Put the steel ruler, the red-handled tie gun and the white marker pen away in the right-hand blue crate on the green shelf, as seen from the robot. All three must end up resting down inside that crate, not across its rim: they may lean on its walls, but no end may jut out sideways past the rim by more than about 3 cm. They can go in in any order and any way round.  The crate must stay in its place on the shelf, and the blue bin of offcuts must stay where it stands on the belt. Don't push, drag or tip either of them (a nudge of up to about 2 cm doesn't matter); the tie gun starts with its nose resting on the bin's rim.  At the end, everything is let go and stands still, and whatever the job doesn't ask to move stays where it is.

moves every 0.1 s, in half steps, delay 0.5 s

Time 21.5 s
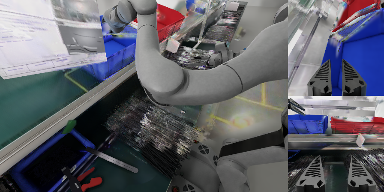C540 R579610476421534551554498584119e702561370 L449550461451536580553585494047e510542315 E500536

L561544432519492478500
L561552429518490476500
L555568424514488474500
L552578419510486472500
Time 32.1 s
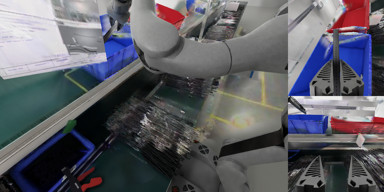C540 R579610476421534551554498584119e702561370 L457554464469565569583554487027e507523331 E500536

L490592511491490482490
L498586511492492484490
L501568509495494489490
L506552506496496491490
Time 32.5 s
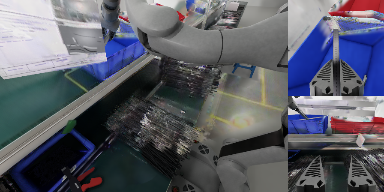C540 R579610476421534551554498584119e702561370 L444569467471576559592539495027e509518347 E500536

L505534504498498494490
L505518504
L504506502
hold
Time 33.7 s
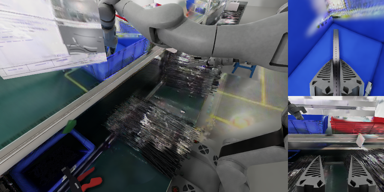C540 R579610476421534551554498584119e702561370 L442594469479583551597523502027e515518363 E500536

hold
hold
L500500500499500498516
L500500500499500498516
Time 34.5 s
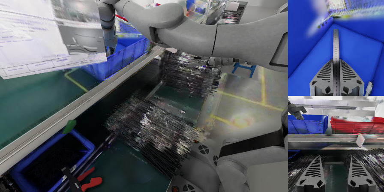C540 R579610476421534551554498584119e702561370 L441594469479583551597523502027e515518363 E500536

hold
L502490499501502502500
L503482498
L502468489502504506500
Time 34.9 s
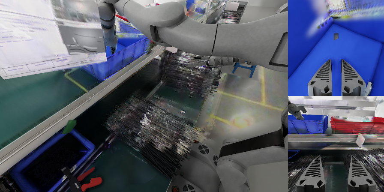C540 R579610476421534551554498584119e702561370 L442594469479584551597523502041e515517364 E500536

L506452487502506511500
L509440487505508516500
L515430493509510521500
L523430499514512522515
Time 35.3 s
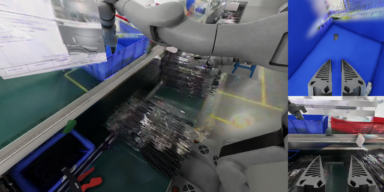C540 R579610476421534551554498584119e702561370 L442593469479583551597524501041e514518362 E500536

L529432505517512522515
L539440501521512522509
L546444497524512523500
L551460476528508518500
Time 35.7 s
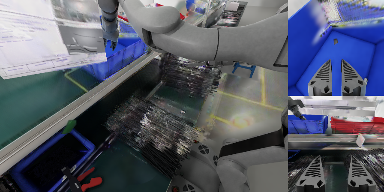C540 R579610476421534551554498584119e702561370 L445581469475579556595532496041e510520352 E500536

L555466464532508513500
L557486444532504508500
L558496434532502505500
L556512428529498500500
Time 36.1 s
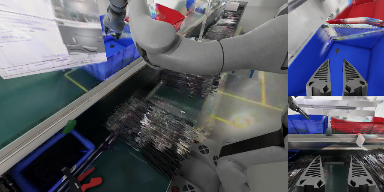C540 R579610476421534551554498584119e702561370 L452564471468565569587549494055e507528337 E500536

L556524428524496496500e569608412
L555534426522494493500e579602423
L552540426522492493500
L551552424518490488500
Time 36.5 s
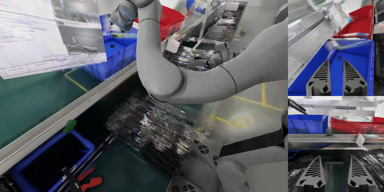C540 R579610476421534551554498584119e702561370 L462551463466541584581558505055e510545317 E500536

L547560422516488485500
L538574416515484483500
L535586411515482479500
L521604400511476474500
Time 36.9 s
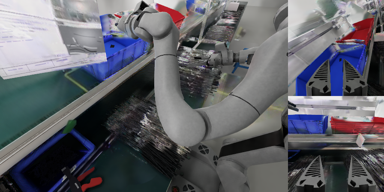C540 R579610476421534551554498584119e702561370 L471549447461523589580557520055e524565299 E500536

L510618394509472470500
L498628390508470468500
L487630387507470467500
L477630386505468468500
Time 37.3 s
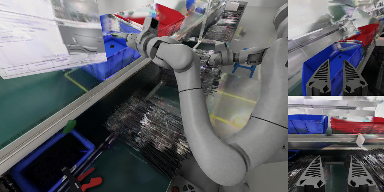C540 R579610476421534551554498584119e702561370 L478557430453514587581546536055e546580286 E500536

L471630388504466469500
L466630389504466469500
L463626388505466471500
L464624390506464472500
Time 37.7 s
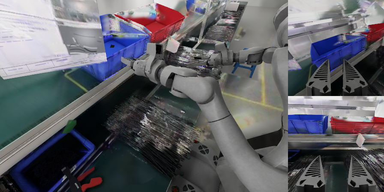C540 R579610476421534551554498584119e702561370 L479578409440518578579528554055e574588277 E500536

L463624391506464472500
L463624391505464471500
L463624391505462471500
L463620395506462472500
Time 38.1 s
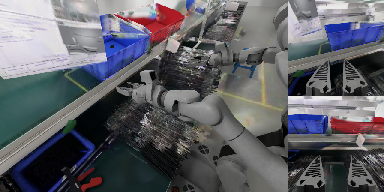C540 R579610476421534551554498584119e702561370 L472602387429529564569510572055e594590277 E500536

L463620398505460471500
L463622398504460469500
L461618403505460471500
L461618411504456469500
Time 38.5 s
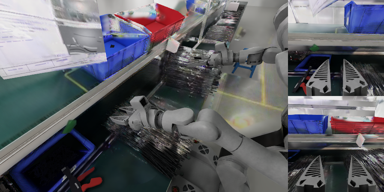C540 R579610476421534551554498584119e702561370 L464626365422542546549496587055e602594282 E500536

L463618417504456466500
L464602437504460466500
L463588450504462466500
L468560476506470472500
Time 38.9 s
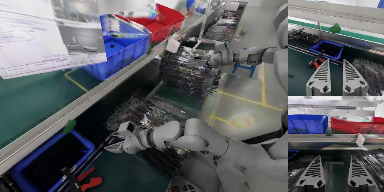C540 R579610476421534551554498584119e702561370 L455651342422558524521487597055e600600293 E500536

L477540494505478478500
L487524501503488486500
L493512507502494492500
L498506501
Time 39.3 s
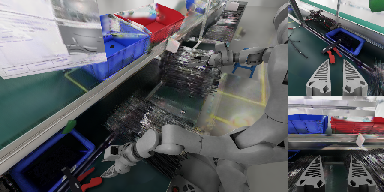C540 R579610476421534551554498584119e702561370 L449674323434575502486486598055e586606308 E500536

L501504502e496498493
L504504500e500498488
L502504496
L503504498
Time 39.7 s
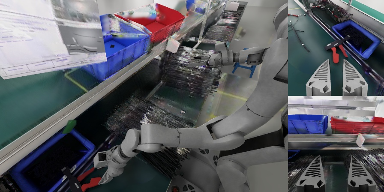C540 R579610476421534551554498584119e702561370 L444682320445583495471486595055e572607317 E500536

hold
hold
hold
hold
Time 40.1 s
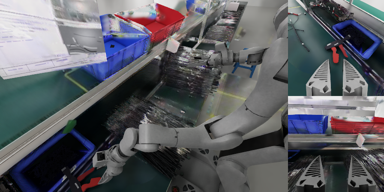C540 R579610476421534551554498584119e702561370 L444682321446584495470487594055e571606317 E500536

hold
hold
L490514499
L482528498
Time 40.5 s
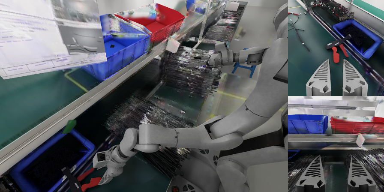C540 R579610476421534551554498584119e702561370 L444682320446584494470487595055e571606317 E500536

L468546495
L457560492
L459556491
L464546492
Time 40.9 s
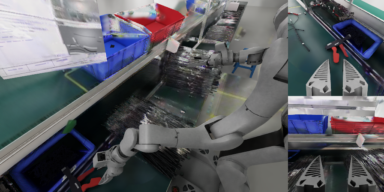C540 R579610476421534551554498584119e702561370 L444683320446584495470487595055e570606317 E500536

L473528496
L483514496
L490502499500500500460
L494498499500500500460
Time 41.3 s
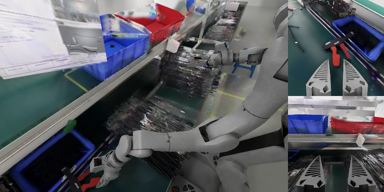C540 R579610476421534551554498584119e702561370 L438694320446584495470487595055e565604315 E500536

L497498499500500500463
L497498499500500500463
L497498499500500500463
L502488499
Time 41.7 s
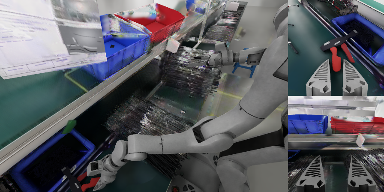C540 R579610476421534551554498584119e702561370 L434700319446584495470487594047e559602314 E500536

L503482498
L509464496
L515448497
L517438496
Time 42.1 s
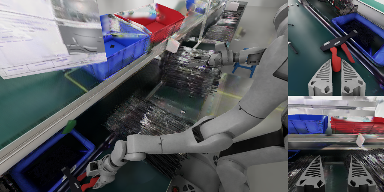C540 R579610476421534551554498584119e702561370 L434700319447584495470487594038e559602314 E500536

L519438497
L515452497
L510464501
L506482501e508500490
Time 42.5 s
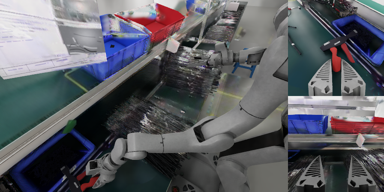C540 R579610476421534551554498584119e702561370 L435694318447584494470487594038e561603314 E500536

L502494503e504500488
L500498496
hold
hold
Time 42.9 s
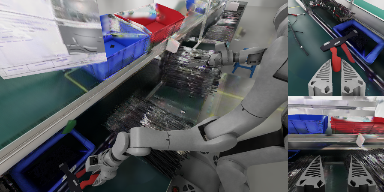C540 R579610476421534551554498584119e702561370 L438683317447584494470487594038e564604315 E500536

hold
hold
hold
L505498504498504504490
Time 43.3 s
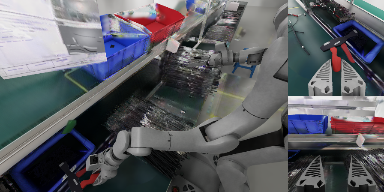C540 R579610476421534551554498584119e702561370 L439682317447584495470487594038e565604313 E500536

L510498505497510507490
L535492525496524512490
L559486543492536517490
L590480558490546521490
L607474562488552522490
L618460564488554522490
L618448564486556523490
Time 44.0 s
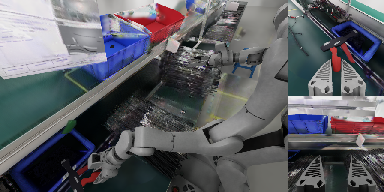C540 R579610476421534551554498584119e702561370 L440681320443582497476487596038e570604310 E500536

L614434574486556523490
L610426581487556520490
L596412593490554521490
L584402601494550523490
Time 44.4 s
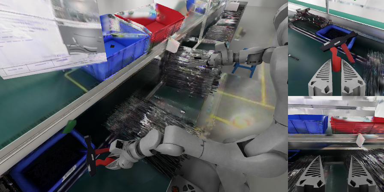C540 R579610476421534551554498584119e702561370 L456674336433572515512490599038e590601294 E500536

L568392609496546524490
L558388612497544525490
L546382615499542527490
L537378616500540526490
